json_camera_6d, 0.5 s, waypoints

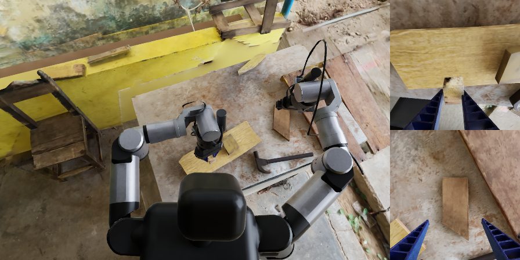R 431 -93 1119, 6 9 99, 99 12 -7, 91. L 67 126 1083, 7 52 85, 88 -44 19, 32. Camera 1140, -1 -37 -93
{"right": {"position": [0.431, -0.093, 1.119], "rotation": [0.127, -0.989, 0.078, 0.990, 0.122, -0.067], "gripper": 0.091}, "left": {"position": [0.067, 0.126, 1.083], "rotation": [-0.478, -0.733, 0.484, 0.875, -0.443, 0.194], "gripper": 0.032}}

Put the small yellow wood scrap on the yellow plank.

{"right": {"position": [0.431, -0.093, 1.119], "rotation": [0.126, -0.989, 0.078, 0.990, 0.121, -0.067], "gripper": 0.092}, "left": {"position": [0.070, 0.118, 1.124], "rotation": [-0.501, -0.722, 0.477, 0.863, -0.460, 0.210], "gripper": 0.000}}
